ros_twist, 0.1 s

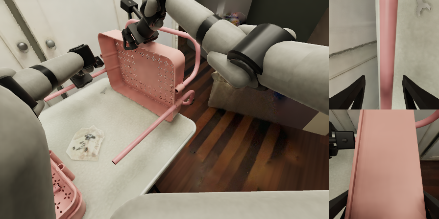R 678 172 271, 45 56 -70, 77 -64 -2, 74. L 654 431 122, 43 42 -80, -51 -61 -60, 48. Base. Camera 65 58 530, 71 0 -71, -1 -100 -2

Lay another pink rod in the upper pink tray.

right_twist: {linear: {x: 0.000, y: 0.000, z: 0.000}, angular: {x: 0.00, y: 0.00, z: 0.00}}
right_gripper: {position: 0.033}
left_twist: {linear: {x: 0.017, y: -0.013, z: 0.001}, angular: {x: -0.02, y: -0.03, z: -0.05}}
left_gripper: {position: 0.007}
cmd_vel: {linear: {x: 0.000, y: 0.000}, angular: {z: 0.00}}
